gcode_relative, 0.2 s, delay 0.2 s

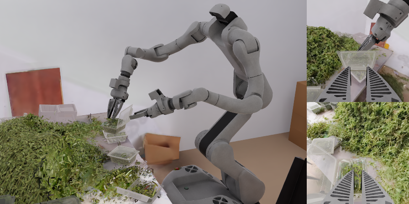R 628 -88 140, 45 37 -82, 63 -77 0, 20. L 527 27 176, 62 -66 -43, -73 -68 1, 45. Camera 1027 1683 884, -32 -88 -34, -94 35 0

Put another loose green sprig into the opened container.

T1 G91 G1 X-1.5 Y1.5 Z-4.8 A0.0 B0.2 C0.1 S17.3
T2 G91 G1 X0.0 Y0.0 Z0.0 A0.0 B0.0 C0.0 S45.1
